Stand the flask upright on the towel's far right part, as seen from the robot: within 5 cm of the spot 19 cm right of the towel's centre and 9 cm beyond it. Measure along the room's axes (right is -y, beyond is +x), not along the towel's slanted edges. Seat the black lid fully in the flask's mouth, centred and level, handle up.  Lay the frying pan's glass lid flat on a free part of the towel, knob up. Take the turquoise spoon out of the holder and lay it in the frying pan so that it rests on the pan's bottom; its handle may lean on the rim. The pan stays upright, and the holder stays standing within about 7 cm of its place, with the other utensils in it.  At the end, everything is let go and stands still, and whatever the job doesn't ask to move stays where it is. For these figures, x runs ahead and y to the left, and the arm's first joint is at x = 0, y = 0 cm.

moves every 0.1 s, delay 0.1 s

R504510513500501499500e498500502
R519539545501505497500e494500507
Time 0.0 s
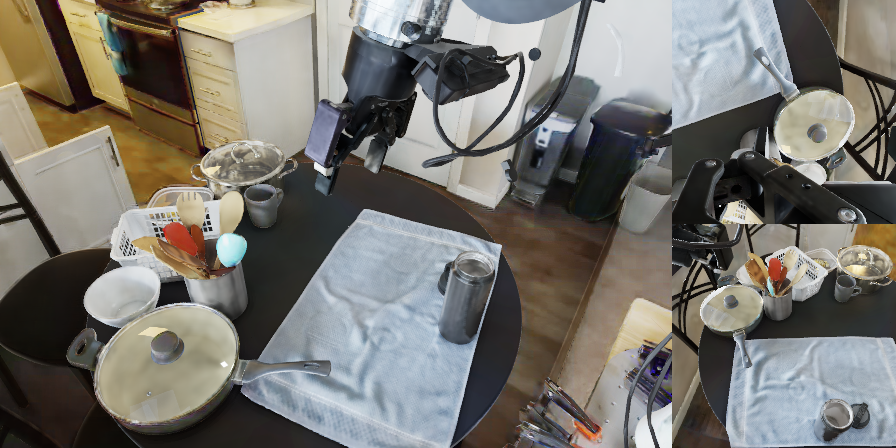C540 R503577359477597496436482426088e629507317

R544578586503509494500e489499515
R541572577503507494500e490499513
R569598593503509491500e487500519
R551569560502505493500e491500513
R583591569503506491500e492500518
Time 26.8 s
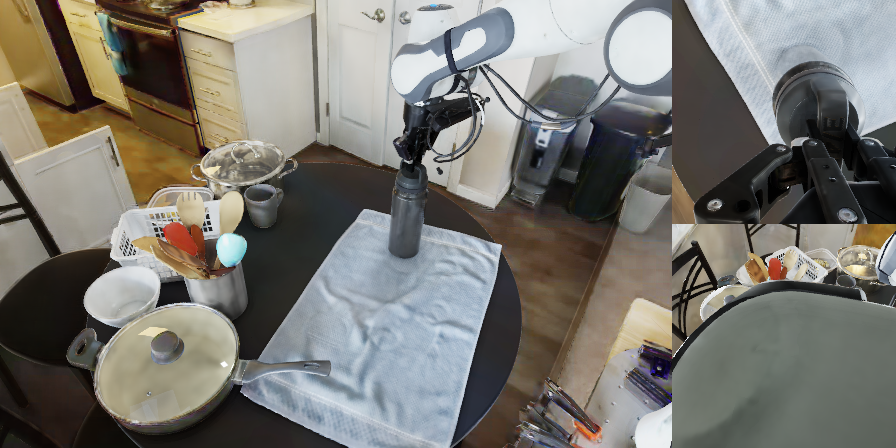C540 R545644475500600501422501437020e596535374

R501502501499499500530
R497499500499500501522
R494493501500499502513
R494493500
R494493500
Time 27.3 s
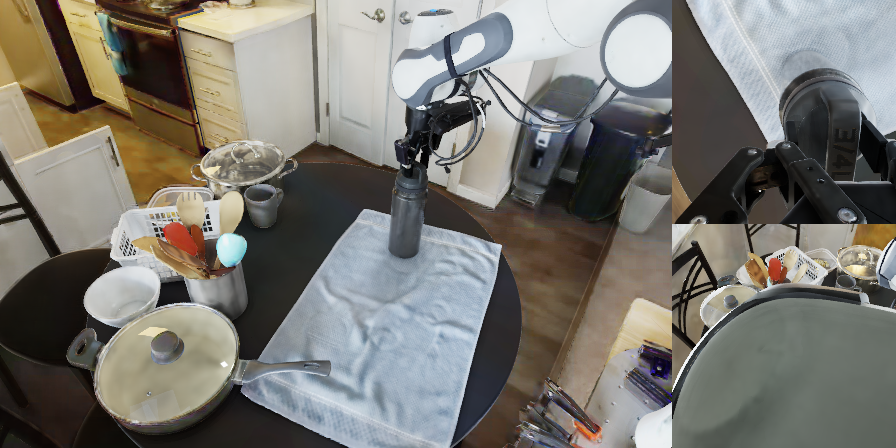C540 R547646475502600500422501437050e596536375

R494494500
R495495499
R497496498
R499498498
R501499498
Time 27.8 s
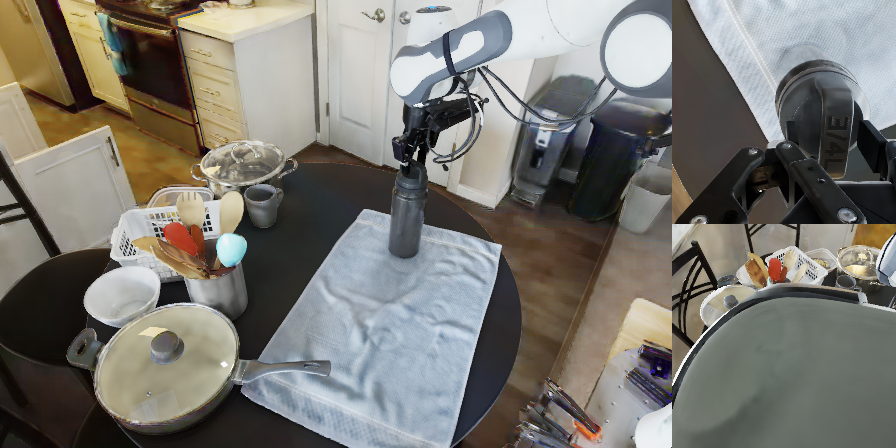C540 R545645475501600501423501436050e596536374

R501499498
R498481495
R494463492
R484462482501498501500
R475468473502497502500
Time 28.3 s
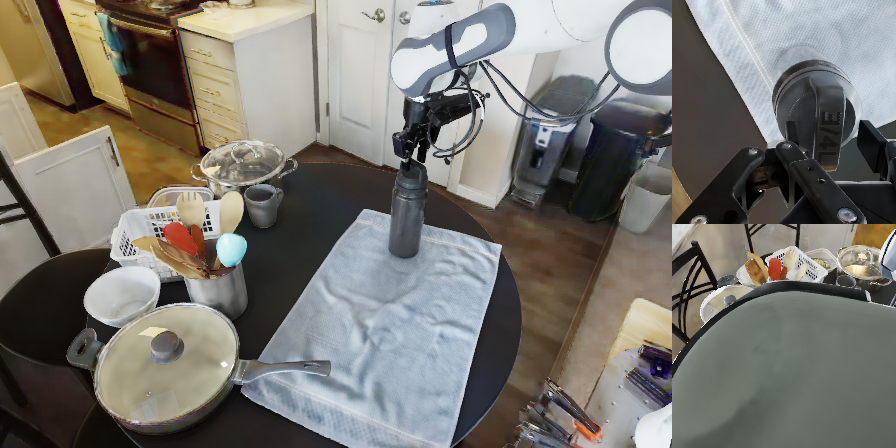C540 R544638474499600500423499436050e597534373

R470480465502496502500
R479493470502497501500
R480502468502497501500
R479507469503498502500
R475509466504497502500
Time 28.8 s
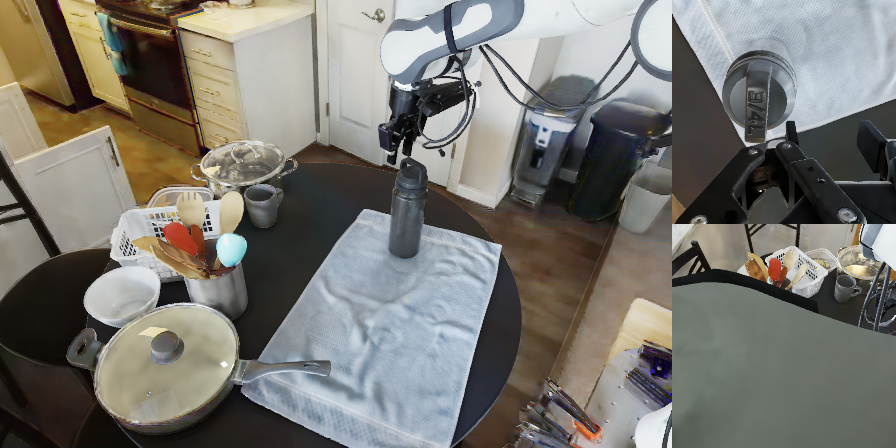C540 R533633464496600500429497430050e597529367

R479508471504498502500
R478507470504498502500
R477506469505498503500
R474506466505498503500
R480505471504499502500
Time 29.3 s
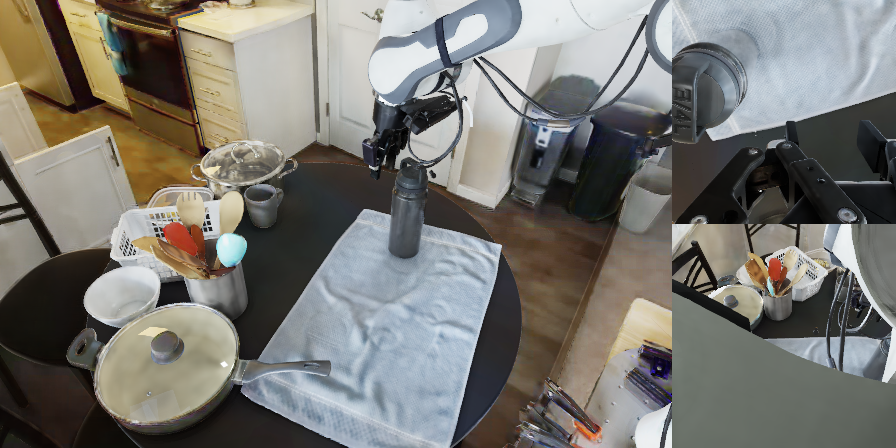C540 R522635453493600502434497425050e596527363

R478505469504499502500
R477505469505498503500
R474506467505497503500
R480505472504499503500
R479505471504499503500
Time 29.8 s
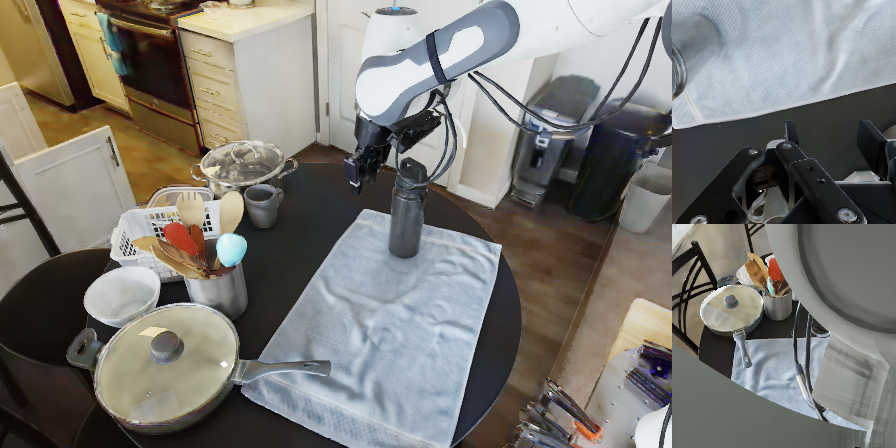C540 R511637442489599503439496421050e594525359

R478505471505498503500
R474505467505497503500
R479505472504498502500
R479505471504498502500
R478505472505498503500
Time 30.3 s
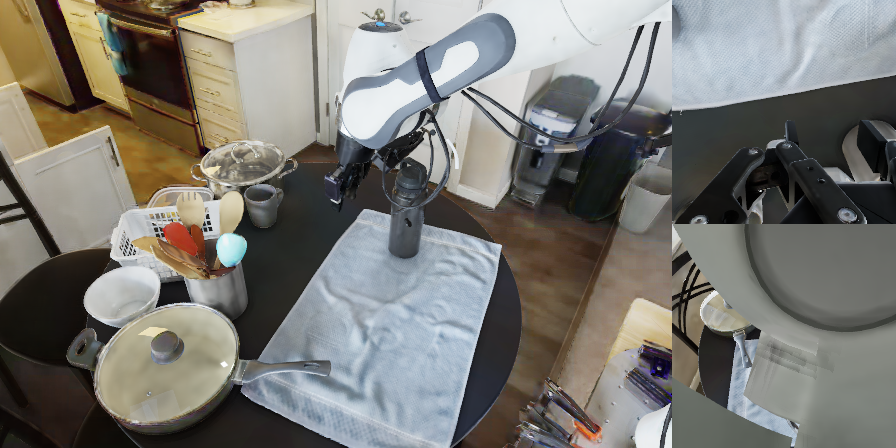C540 R501638431485599504445495417050e592524356

R474505469505498503500
R480505474505499503500
R479505473505498502500
R478505473505497503500
R474506470506497503500
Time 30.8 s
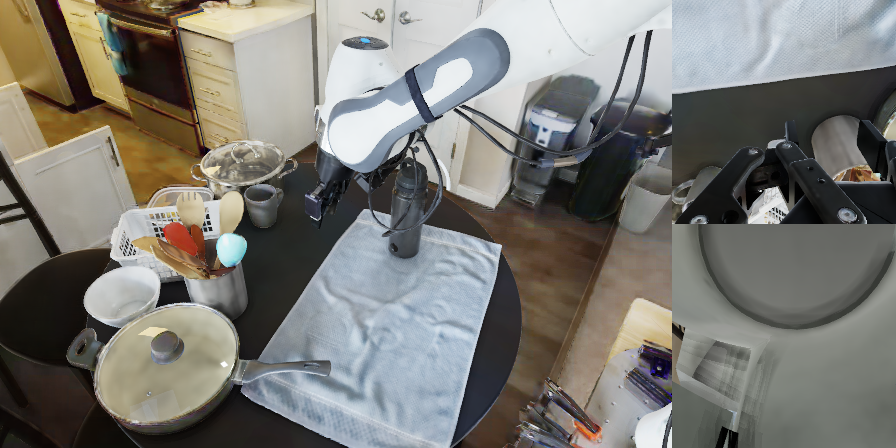C540 R490640419480598506450495413050e590524353

R479506476505498502500
R478507474505498502500
R475508474505497503500
R471510471505497503500
R476510477505498503500
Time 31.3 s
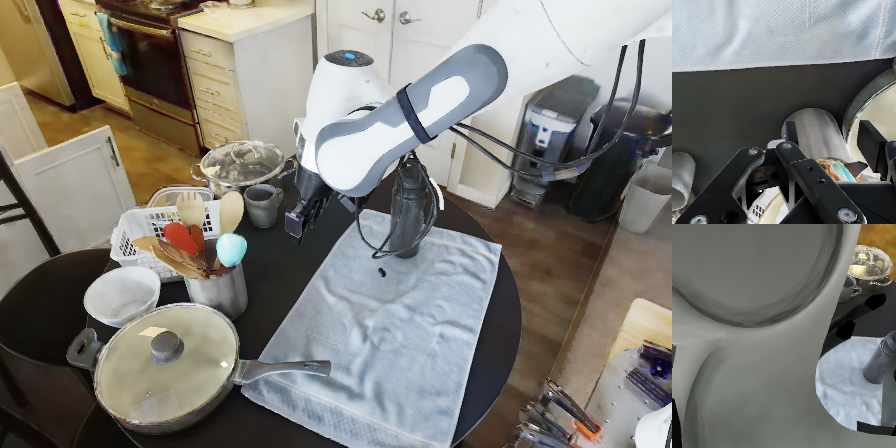C540 R481640409477597507456496410050e587525350

R473512477505498503500
R471514477505497503500
R467515474505497504500
R471514479504498503500
R467515480504498503500
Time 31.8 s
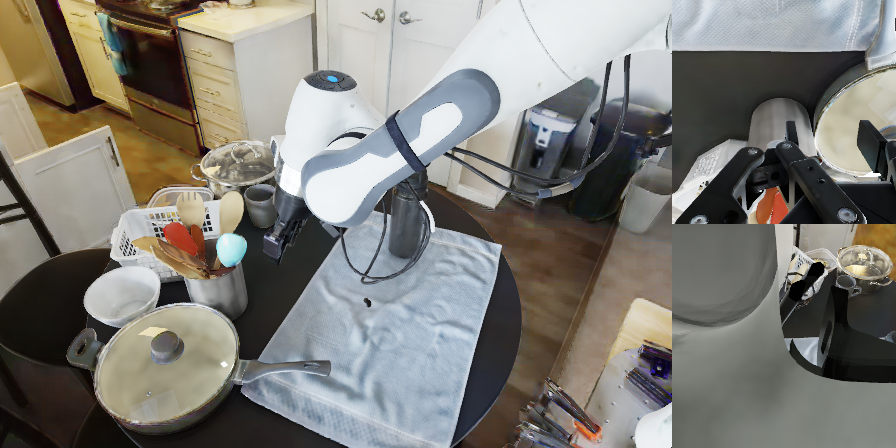C540 R472643398473596508461497408050e583527348

R463516482504498503500
R457518481504497504500
R463517485504498504500
R461520486503498504528
R459522486504498504528
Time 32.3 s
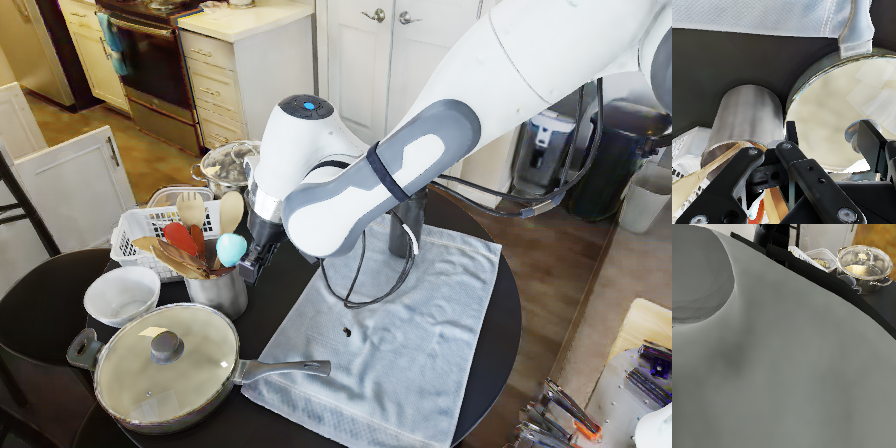C540 R462646389470595508467498406053e578531347

R454523485504498504525
R460521488503499503516
R458524489503499503507
R456526492504499504500
R453528492504499504500
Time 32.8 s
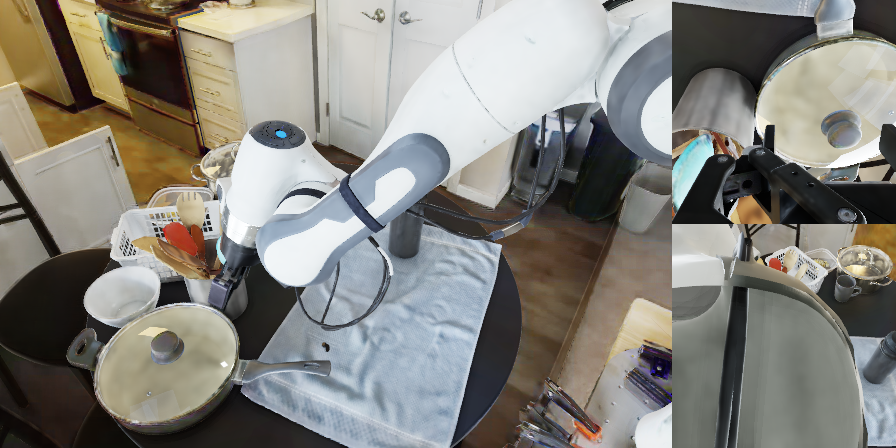C540 R450652383467594508471498404078e570538347

R460525494504500503500
R458528495504500503500
R457529496504500503500
R456530497504500503500
R459529498504500503500
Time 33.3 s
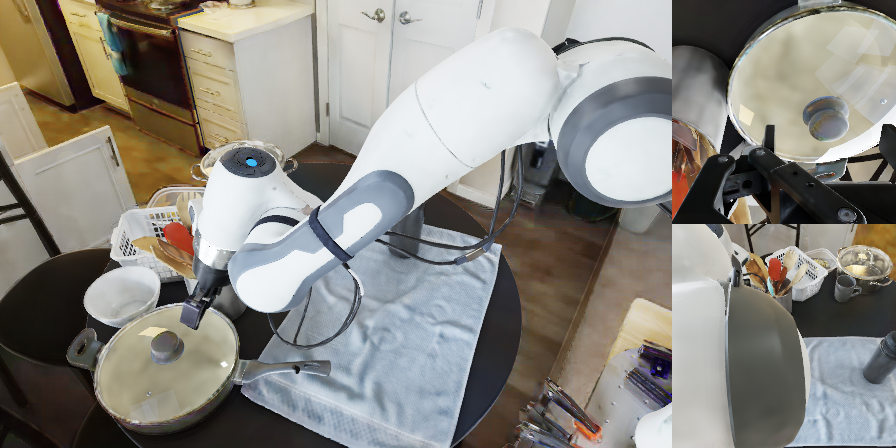C540 R436660379463593507474497404078e562550347

R464527499504500502500
R469524500504500502500
R474520500504500501500
R478518500504501501500
R482516500504501500500
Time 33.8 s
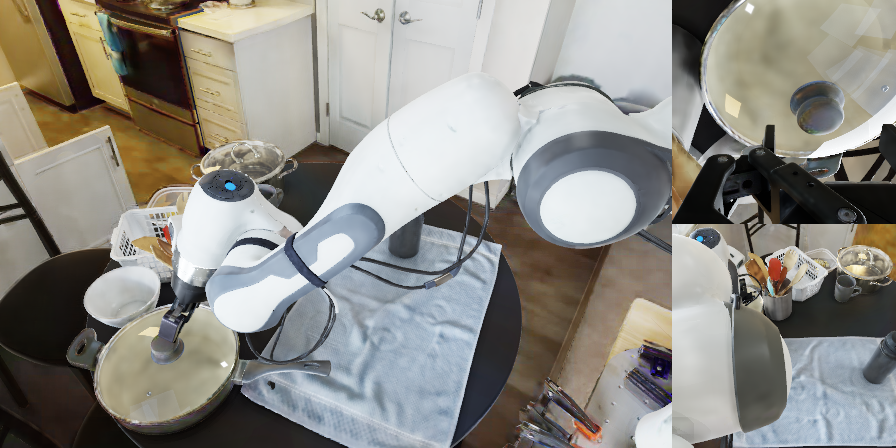C540 R427665378461592507475497403078e557559347

R484515500504501500500
R485514500504501500500
R486514499504501500500
R487515499504501500500
R490514499504501499500
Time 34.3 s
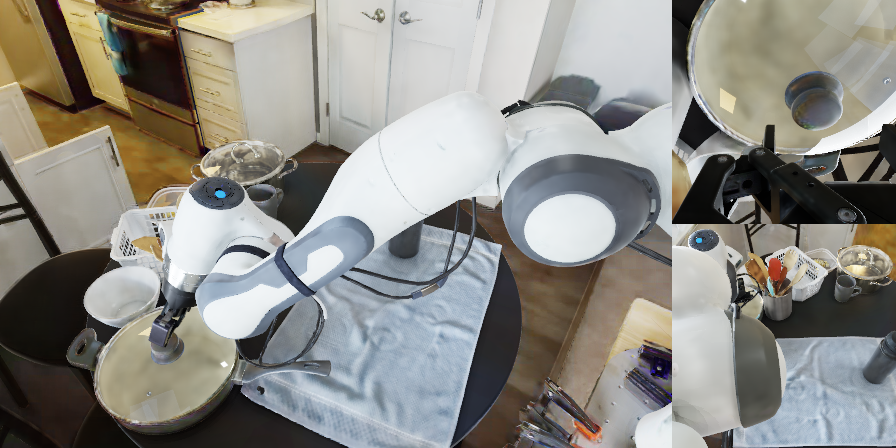C540 R424667377460591507475497403078e555564346

R492512500504501499500
R494510501504501499500
R495509501503501499500
R497509501503501499500
R497509500503501499500
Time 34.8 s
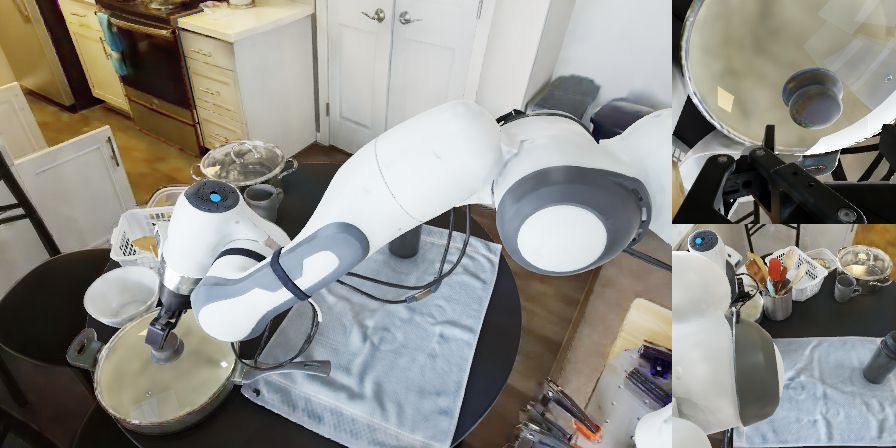C540 R423668377460592508476497403078e554566346

R497509500503501500500
R498506499
R498503500
hold
R499498502
